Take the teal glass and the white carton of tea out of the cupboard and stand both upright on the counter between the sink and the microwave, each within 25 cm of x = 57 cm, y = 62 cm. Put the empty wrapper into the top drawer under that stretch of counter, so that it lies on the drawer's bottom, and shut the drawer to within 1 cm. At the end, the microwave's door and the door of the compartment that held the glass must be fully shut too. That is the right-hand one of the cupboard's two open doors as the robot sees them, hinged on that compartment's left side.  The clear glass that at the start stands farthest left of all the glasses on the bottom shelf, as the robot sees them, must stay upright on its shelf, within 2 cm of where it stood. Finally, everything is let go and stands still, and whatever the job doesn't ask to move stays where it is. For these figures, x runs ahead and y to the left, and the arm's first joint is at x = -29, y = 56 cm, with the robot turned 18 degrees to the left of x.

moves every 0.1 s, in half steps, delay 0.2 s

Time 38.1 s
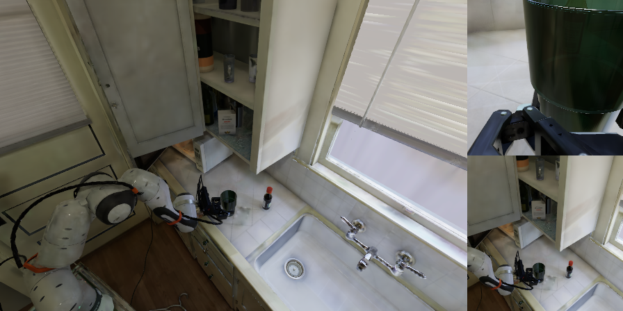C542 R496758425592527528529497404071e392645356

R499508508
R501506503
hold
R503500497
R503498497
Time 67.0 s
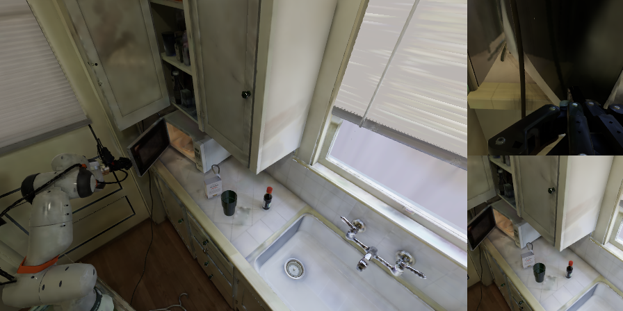C542 R341744507572528564566501425000e338656378

R649462443503492497500
R661462445503494497500
R663464457501494496500
R661464469501494496500
R654468488503494497500
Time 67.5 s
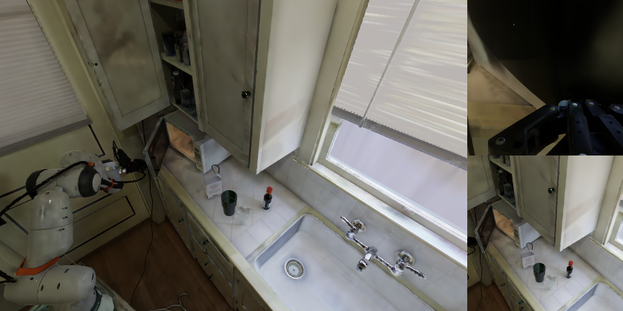C542 R368744504570528565568500427000e348649375

R649470505503494497500
R640472525503494497500
R634474546503494497500
R615478559503494497500
R602486567503494497500
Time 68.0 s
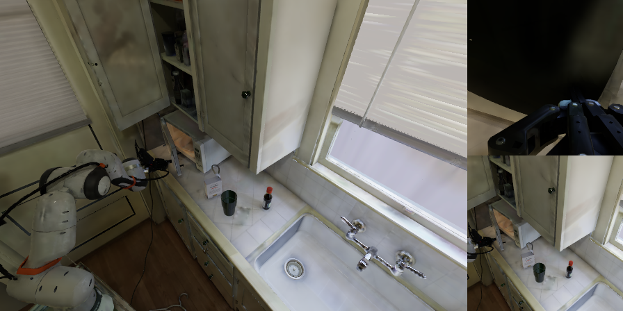C542 R401742505570528566568500427000e359648373

R572490561501494496500
R548492557500494494500
R526490547500494494500
R512488540500494494500
R505488534499494496500
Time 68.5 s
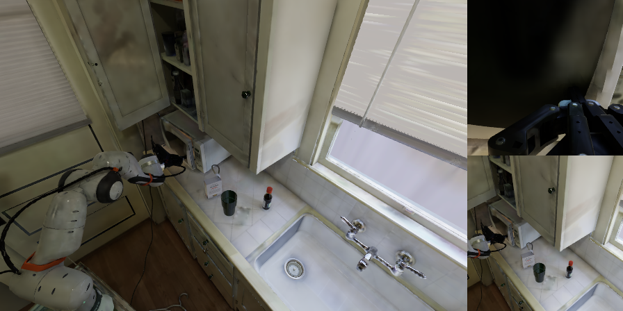C542 R420741513570528566568502427000e367655377

R507486530499494496500
R503484522498496495500
R499484515498496495500
R500482513500498494500
R502482511
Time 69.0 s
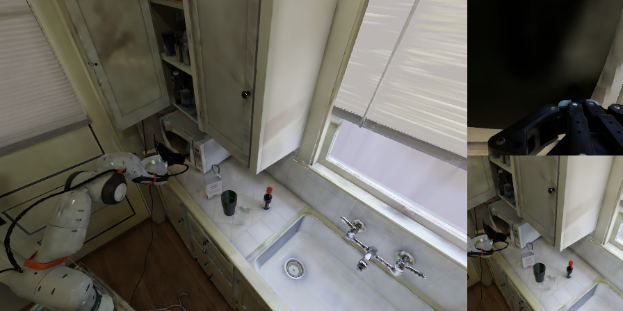C542 R422742517569528567569502428000e368660379

R502482511
R502482511
R502482511
R502482511
R502482511
R502482511
R502482511
R502482511
R502482511
R487476495
R469472479
R442456448499498496540
R414440418499498496540
R396422392502500494540
R389408375502500494540
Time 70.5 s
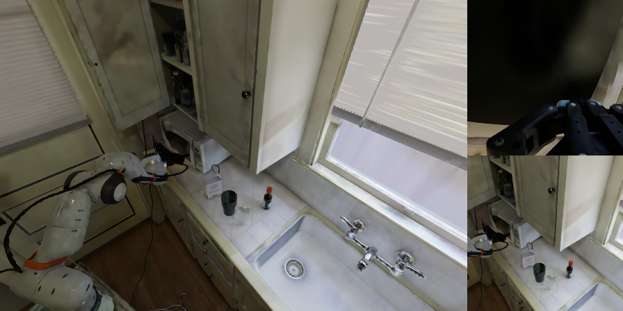C542 R420742516568528567570501428007e367658378

R404414378502500494540
R425426387501502496540
R453446410501502496540
R473462431501504496540
R484472448501504496534
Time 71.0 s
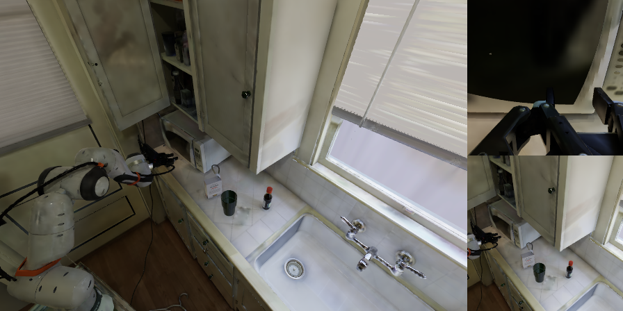C542 R404733504567528568571501430050e360643370

R486476461501504496525
R486476468504502495517
R484474471504502495508
R484478473
R487488476
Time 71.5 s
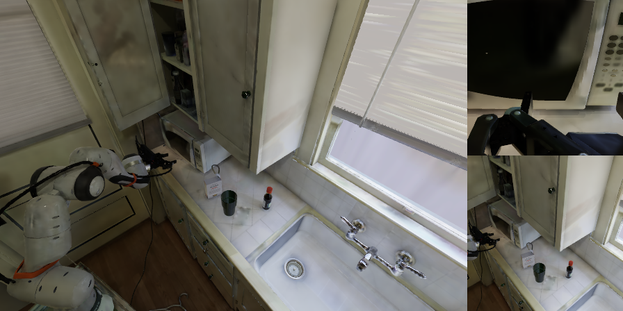C542 R403731500569527567570500429088e359639366

R493498483
R499506489
R501508498
R501506504
R502504507
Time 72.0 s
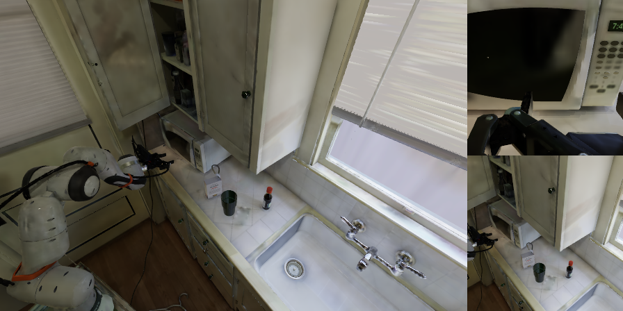C542 R401728496569526567570500428088e358636363

R501502509
R501502509
R501502509
R501502509
R501502509
R502502507
R502502507
R502504507
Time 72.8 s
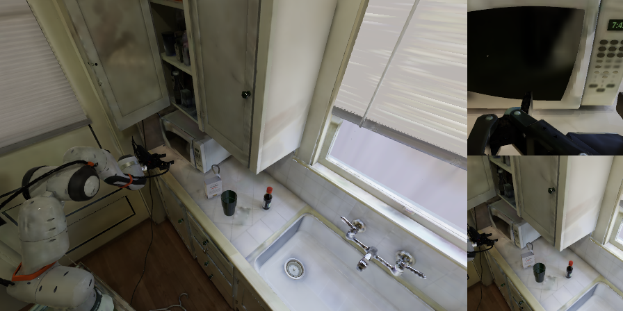C542 R401728496569526567570500428088e358636363

R502504505
R501504503
hold
hold
hold
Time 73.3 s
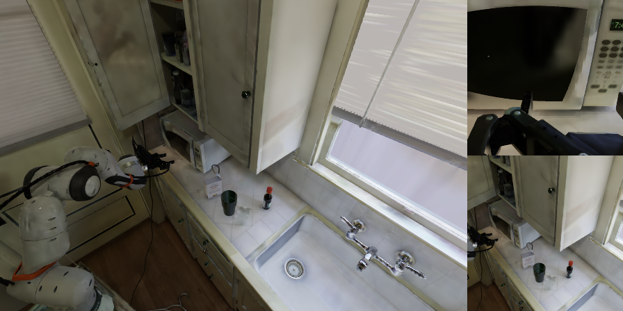C542 R401729497569526567570500428088e358637364

hold
hold
hold
hold
hold
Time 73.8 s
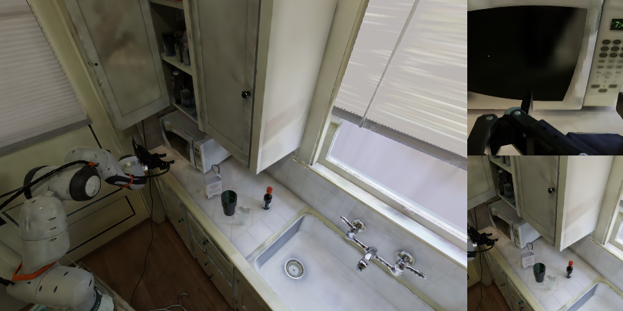C542 R401729497569526567570500428088e358637364

hold
hold
hold
hold
hold
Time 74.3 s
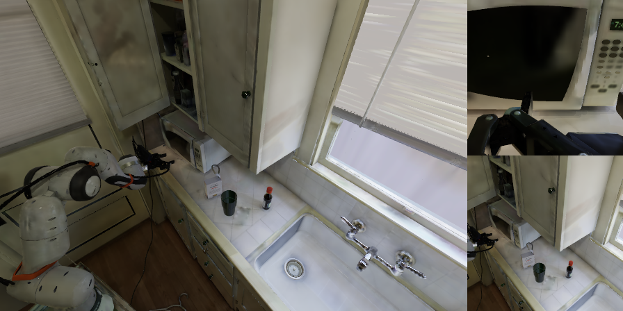C542 R401729497569526567570500428088e358637364

hold
hold
hold
hold
hold
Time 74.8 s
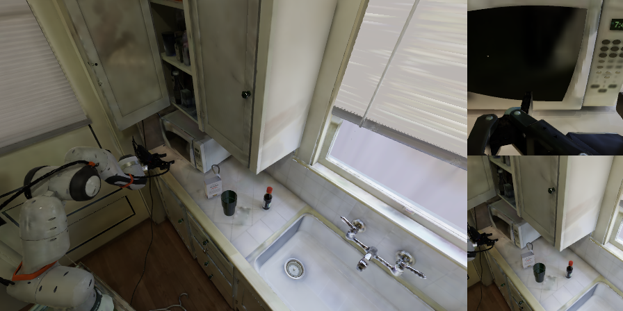C542 R402729497569526567570500428088e358637364

done
